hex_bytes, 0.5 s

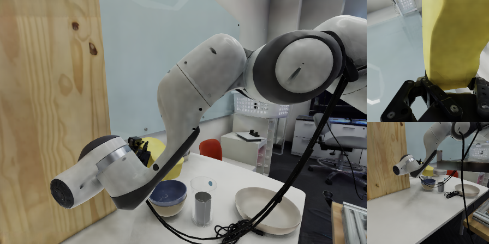R -181 238 632, 20 8 98, -30 95 -1, 64. Camera 463, 0 19 98, 100 0 0

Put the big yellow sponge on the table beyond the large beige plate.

7BC5B08635DE888945B95
